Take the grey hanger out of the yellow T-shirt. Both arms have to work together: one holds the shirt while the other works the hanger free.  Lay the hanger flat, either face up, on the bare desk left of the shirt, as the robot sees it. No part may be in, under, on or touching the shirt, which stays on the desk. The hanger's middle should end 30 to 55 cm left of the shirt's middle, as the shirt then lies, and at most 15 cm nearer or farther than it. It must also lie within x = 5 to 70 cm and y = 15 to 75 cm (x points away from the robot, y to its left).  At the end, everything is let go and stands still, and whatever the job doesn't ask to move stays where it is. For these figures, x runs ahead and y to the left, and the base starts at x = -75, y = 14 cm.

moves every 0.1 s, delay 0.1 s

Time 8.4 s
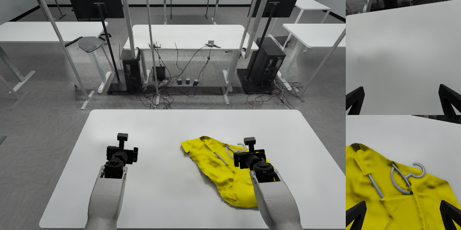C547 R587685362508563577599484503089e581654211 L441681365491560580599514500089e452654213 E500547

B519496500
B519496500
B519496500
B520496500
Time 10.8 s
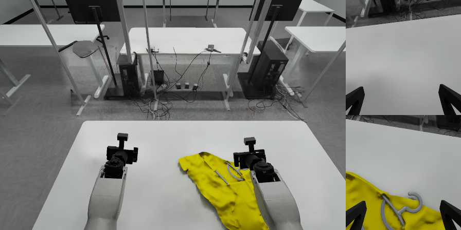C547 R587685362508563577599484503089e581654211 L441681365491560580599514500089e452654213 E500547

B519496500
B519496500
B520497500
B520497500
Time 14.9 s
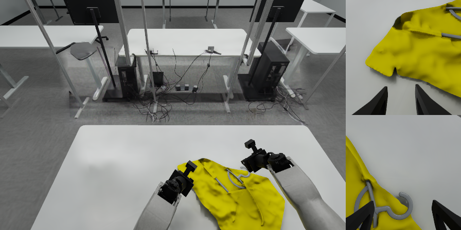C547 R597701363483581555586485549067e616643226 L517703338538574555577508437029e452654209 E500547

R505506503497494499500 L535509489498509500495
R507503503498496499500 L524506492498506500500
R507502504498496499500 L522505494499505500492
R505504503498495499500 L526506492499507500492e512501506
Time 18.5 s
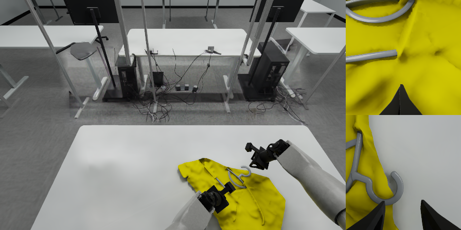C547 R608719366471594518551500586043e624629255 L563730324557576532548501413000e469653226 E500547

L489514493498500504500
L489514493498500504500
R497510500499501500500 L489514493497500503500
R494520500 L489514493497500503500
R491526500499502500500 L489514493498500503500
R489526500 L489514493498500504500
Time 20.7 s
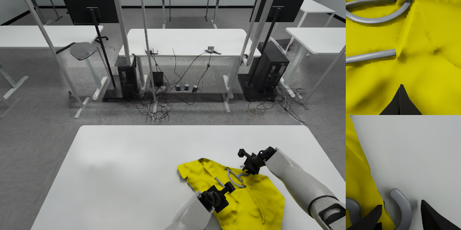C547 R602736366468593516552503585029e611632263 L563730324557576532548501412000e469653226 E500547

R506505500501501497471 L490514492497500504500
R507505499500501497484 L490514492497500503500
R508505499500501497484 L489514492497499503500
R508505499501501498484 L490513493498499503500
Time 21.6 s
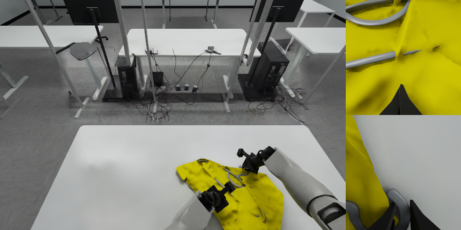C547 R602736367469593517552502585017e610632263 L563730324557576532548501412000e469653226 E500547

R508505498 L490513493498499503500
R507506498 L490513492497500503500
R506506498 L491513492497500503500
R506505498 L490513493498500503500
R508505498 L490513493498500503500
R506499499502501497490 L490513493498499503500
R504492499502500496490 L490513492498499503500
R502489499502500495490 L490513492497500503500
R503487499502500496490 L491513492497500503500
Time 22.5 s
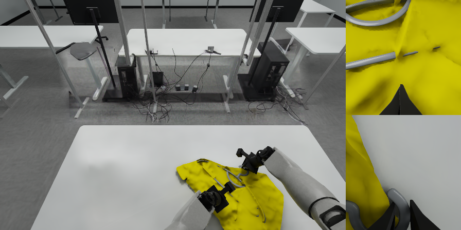C547 R602734367473594519552498585017e612632262 L563730324557576532548501412000e469653226 E500547

R511491506 L490513492498500503500
R518497509 L490513493498500503500
R527500515 L490513493497500503500
R529496524 L490513493497500503500
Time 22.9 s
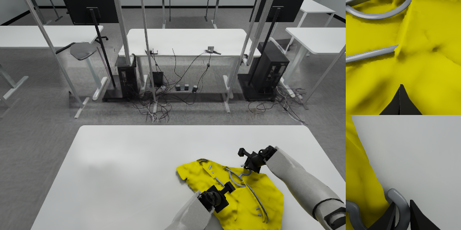C547 R608734369474595519552497585017e612630264 L563730324557576532548501412000e469653226 E500547

R532494528 L490513492498500503500
R526495526 L490513493498499503500
R513495519 L490513492498499503500
R514495519 L491513492497500503500
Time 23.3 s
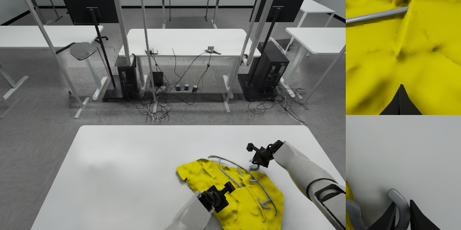C547 R620733377476595520553496585017e607624277 L563730324557576532548501412000e469654226 E500547

R518498520 L491513492497500503500
R518501513 L491514494
R511487512499501501490 L493514495
R506472510498500503490e522502491 L493513495
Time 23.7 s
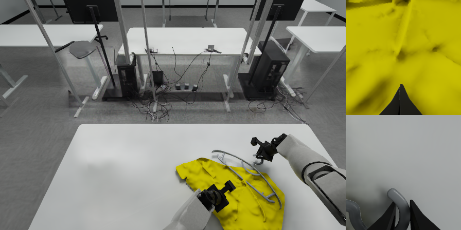C547 R623725383474595519551497586017e606617285 L563726324556577531548500412000e467653225 E500547

R509462506498501504490 L493513494
R513459501498501504490 L493513493
R512477497 L493513494498500503500
R508496496 L493513494498500503500
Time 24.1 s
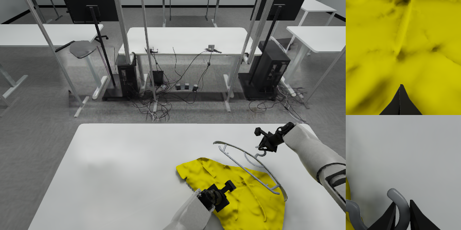C547 R626710385470594516551502586017e614617281 L563726324557576531548500412000e467653225 E500547

R503505496 L492513494499499503500
R498505498 L493513494
R498503499 L493513494
R499502500 L493513493498500502500
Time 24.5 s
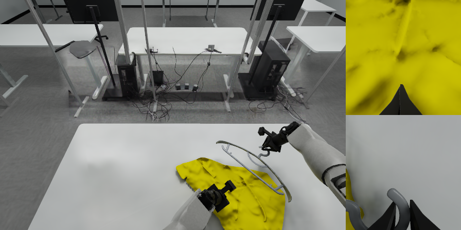C547 R627710384470594516552502586017e616616280 L563726324556576531548500412000e467653225 E500547

R500503499 L493513493498500502500
R500503499 L493513494498500503500
R500502499 L492513494498500503500
L492513494498500503500
L492513494
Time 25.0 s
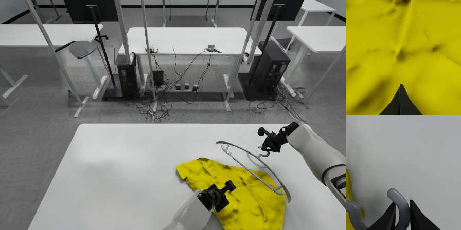C547 R627711384470594516552502585017e616617279 L563726324556576531548500412000e467653225 E500547

L492513494499500503500
L492513494499500503500
L492513494498500503500
L492513494498500503500
L492513494499500503500
L492513494
R500502500 L493513494498500503500
L492513494498500503500
L492513494
L492513494499500503500
L492513494
R489496498 L495498495
R477490496 L497483496498500502500
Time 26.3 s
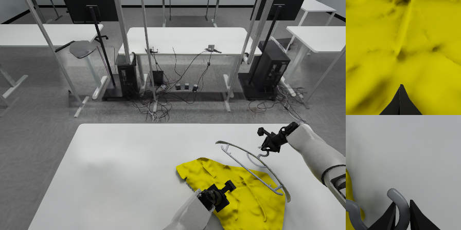C547 R625710384470594516552502585017e616618278 L562726323555578531548500412000e467653225 E500547

R479494495 L498484498
R482499491 L498475499502500497500
R479498491 L494467497503500495500
R476497492 L492467495503500495500
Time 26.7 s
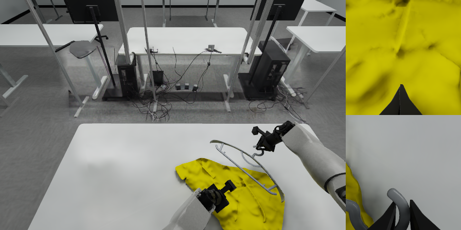C547 R616707382470594516552502585017e619621272 L561717321556577530548500412000e463654222 E500547

R471500493500498500490 L483475497503499495500
R467501492 L479476497503499495500
R462502492500497500490 L476476495503499495500
R461503491500497501490 L471482499503497496500
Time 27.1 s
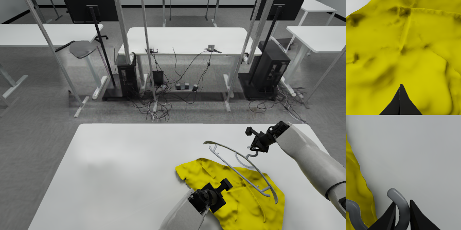C547 R605705380470594516551502586017e620624267 L552708319558574534550500413000e455654216 E500547

R461504490500497500490 L467488502502496497500
R460504490 L465492502502496498500
R474504493 L479495501
R474504494499498500490 L479494501501498499500
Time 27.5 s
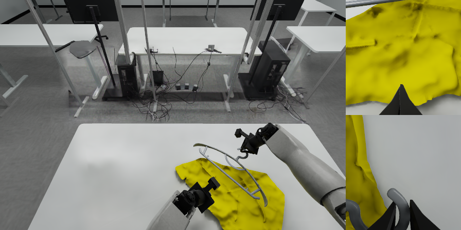C547 R590706377468594515548502588017e618627264 L538706320558572538554501416000e447653210 E500547

R470502493500498500490 L473492504501496498500
R462501492500497500490 L466489505502495498500e486498483
R475503494 L475496502502497499500
R472504493 L478497500501498499500
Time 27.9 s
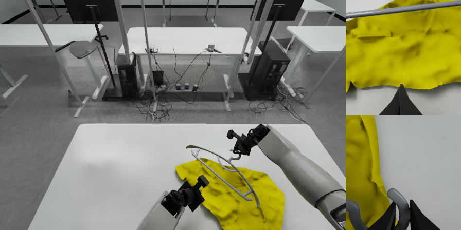C547 R580706375468594514546502589017e616629263 L527703322556571542559502419000e442652206 E500547

R469502493500498500490 L475493501501497498500
R462502492 L466491504502496498500
R475503494 L476493504502497499500
R471503493500498501490 L477496502502497499500
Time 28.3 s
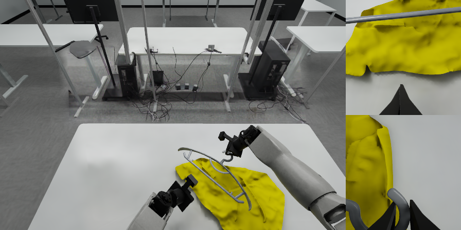C547 R569706373468594514545502589017e613632262 L516702322554571545562502422000e437651202 E500547

R468503492500498500490 L474493503502497498500
R462502492500497500490 L468492502502496498500
R474502495 L476494504502497499500
R471502494 L477494503502497499500
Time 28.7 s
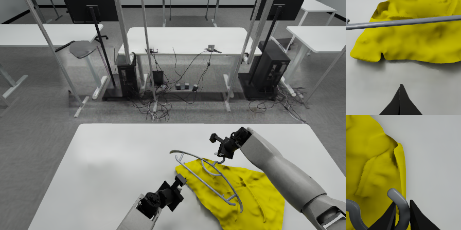C547 R557706370467594513542502591017e609634262 L504701323552570549566502425000e432649198 E500547

R469502493500498500490 L475492502501497498500
R463501492 L468491503502496498500
R475502494 L477495503502497499500
R470502494500498500490 L477495502502497499500
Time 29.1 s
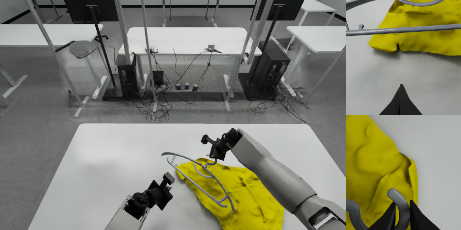C547 R547706368467594513541502591017e604635262 L493699324550569552570503429000e428647195 E500547

R468502493500498500490 L475492503502497498500
R462502492500497500490 L467491504502496498500
R473500496e482508499 L477494503
R471500495e480508499 L478494503502498499500
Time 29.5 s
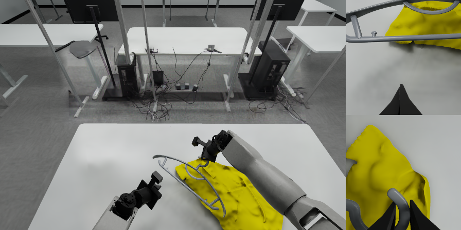C547 R536707366468594512538501593017e599637262 L481697325548568555574503433000e424645192 E500547

R467501493500498500490 L476492503502497498500
R460501491 L467492504502496498500
R474501495 L478495503502497499500
R471499495500498501490 L479494502502498499500
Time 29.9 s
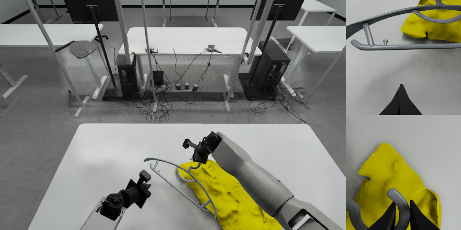C547 R524707363467594511536502593017e592639262 L471696326546567558577503436000e421643189 E500547

R468500494 L474493503502497498500
R464501493500498500490 L466492504502496498500
R474501496 L478494503501497499500
R470500495e477506499 L480494502501498499500
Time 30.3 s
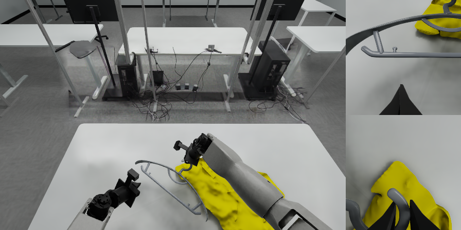C547 R513707360466594510534502594017e586640263 L459693327543566561580503440000e418641187 E500547

R469499496500498500490e474506499 L475494503502497498500
R463500494 L465493504502495499500
R472502492 L478495503502497500500
R473504493500498500490 L479495502502498499500
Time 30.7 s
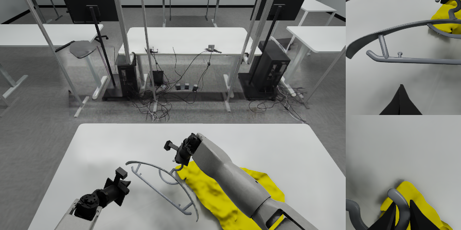C547 R501705359466593510532502595016e578641263 L449691327541565564583503445000e415640185 E500547

R472505494500497500490 L474494503502497498500
R470507495 L463494504502495499500
R479504496e479503497 L477495504501497500500
R478504498e477503497 L480495503502498499500
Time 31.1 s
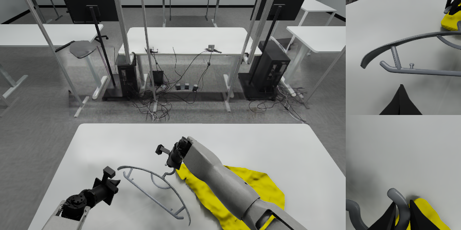C547 R493709357468594509530502595016e571642263 L437690328538564567586503449000e413638184 E500547

R476509496 L475494504502497498500
R474514494500499500490 L464493505502495499500
R483510495 L476495504501497500500
R486512496 L479494503502498499500
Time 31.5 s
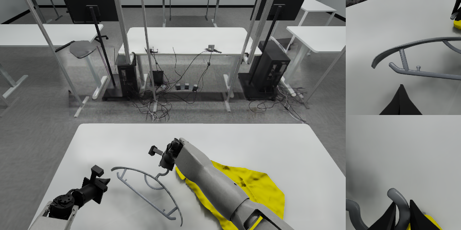C547 R485711356466594509530502595016e563641262 L426688329534563569589503454000e411637184 E500547

R488518497 L475494503502497498500
R486523496 L464493504502495499500
R489515496 L477495504502497500500
R487514497 L479494504502498499500
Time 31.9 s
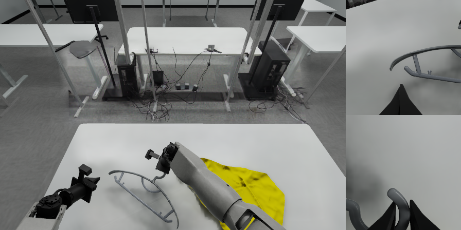C547 R481718354467594509530502595016e557641262 L415687330532562571591502458000e409636184 E500547

R487517498 L474494504502497498500
R486524496 L464493505502495499500
R489514497 L476494505502497500500
R490509500 L479494505502498499500
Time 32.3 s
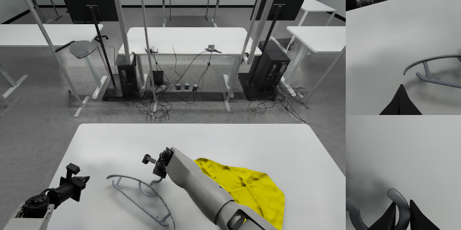C547 R477726352468594508530502596016e552640262 L403685330529562573593501462000e407635184 E500547

R492509503 L473494505503497499500
R493514503 L464493505503495499500
R494510500 L476493505502497500500
R495507500 L479492507502498500500
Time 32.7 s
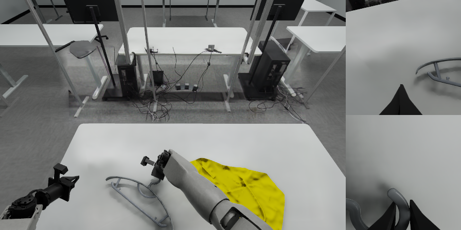C547 R476730352468594508529502596016e548639263 L392685330525561575595501468000e405634185 E500547

R498506502e501497508 L474492507502497499500
R498507503e501496509 L468490507503496499500
R501504504 L475492506503497500500
R503503505 L483494505502498499500
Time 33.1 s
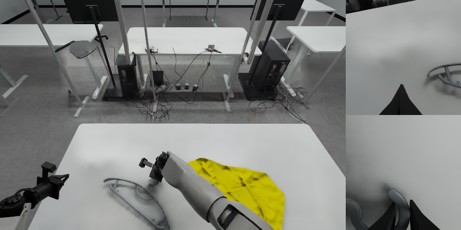C547 R473731352466594507529503596016e547638265 L381682331522560577596501472000e404633187 E500547

R501502503 L486494505
R501503503 L485494505502498499500
R502503503 L485493506503498500500
R502503503 L489493506
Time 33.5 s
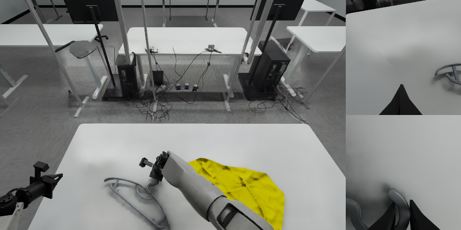C547 R473732352466594507530503595016e547637265 L376682332521559578597500474000e402633189 E500547

R501503503 L492496504
R502503503e506499505 L493495504502499500500
R502502503e507499506 L493494505
R503501503 L494494505
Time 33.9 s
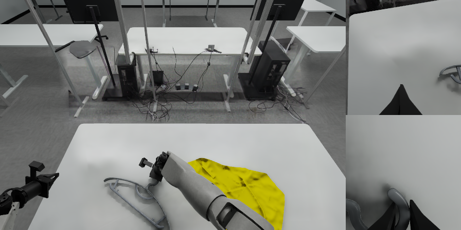C547 R473732352466594508529502596016e547637266 L373682332520559578597500475000e401633189 E500547

R503501502 L493495504
L496495504
R499502499 L499495504
L501495504
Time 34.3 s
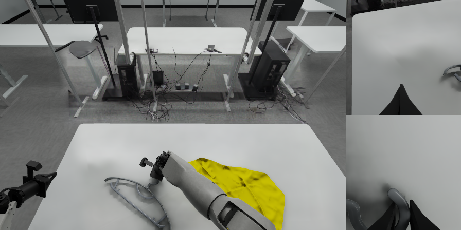C547 R474732353466594509529502596016e548637266 L371681332520559578597500476000e401632190 E500547

L501495504
L501497503
L501499502
hold
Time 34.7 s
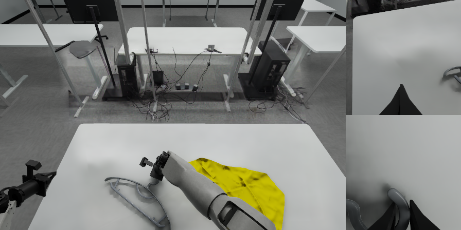C547 R474732353466594509529502596016e548637267 L371680333520558579597500475000e401632190 E500547

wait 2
R500501499500500500524
R500501499500500500525
R500502499500500500521
R500502499
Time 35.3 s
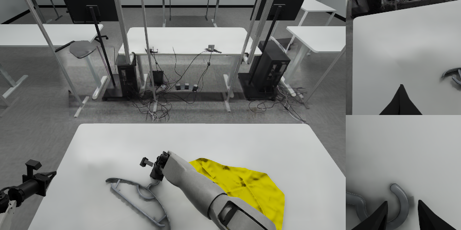C547 R474732353467594509530501596039e549637267 L371680333520558579597500475000e401632190 E500547

R499502499
R499501499
hold
R500488500
R500476500
R505465500501499503500
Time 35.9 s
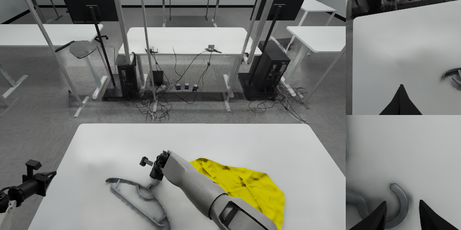C547 R473727354466594509530502595039e552638266 L371680333520558579597500475000e401632190 E500547

R512464497502499506500
R525464492503500510500
R532464488503501513500
R537465487504501514500
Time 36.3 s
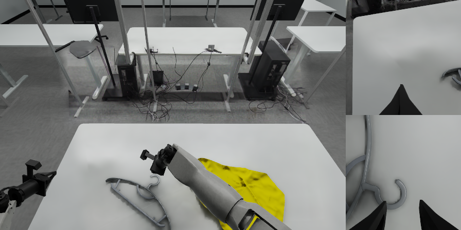C547 R478709352453587513529501596039e567642260 L371680333520558579597500475000e401632191 E500547

R536463488504501514500
R520478490502500508500
R509496494
R497503496
